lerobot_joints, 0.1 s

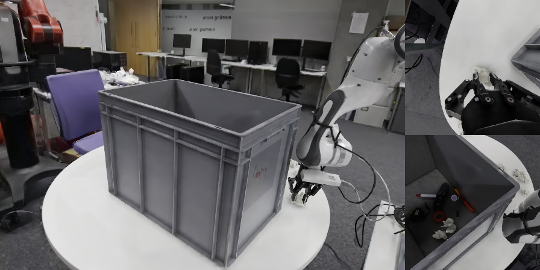R joints -7 21 0 -149 35 176 12, 424 -90 22, 9 3 -99, 81 58 10, 36. Camera 185 886 649, 56 -74 -37, -78 -62 5
{"j1.pos": -6.9, "j2.pos": 21.3, "j3.pos": 0.0, "j4.pos": -149.4, "j5.pos": 35.0, "j6.pos": 175.8, "j7.pos": 12.1, "grip.pos": 41}

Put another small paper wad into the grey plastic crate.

{"j1.pos": -6.8, "j2.pos": 19.1, "j3.pos": -1.0, "j4.pos": -150.1, "j5.pos": 34.1, "j6.pos": 173.8, "j7.pos": 11.8, "grip.pos": 0}
